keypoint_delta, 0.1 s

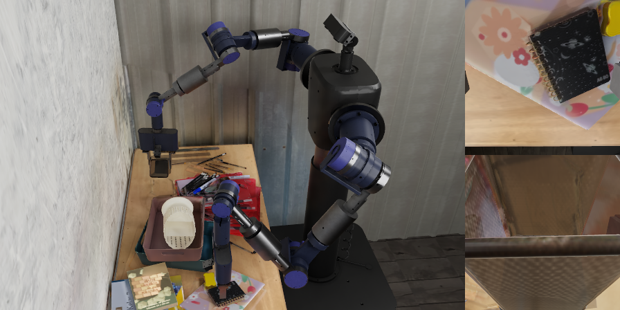R -306 1211 1692, -1 100 -4, -100 -1 4, 77. L -34 1191 1035, -2 100 2, -10 -2 99, 90. Camera 1333, 0 56 83, 100 0 0

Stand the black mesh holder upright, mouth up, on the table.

R496495523485493458511496469 L502502499500500501500500501
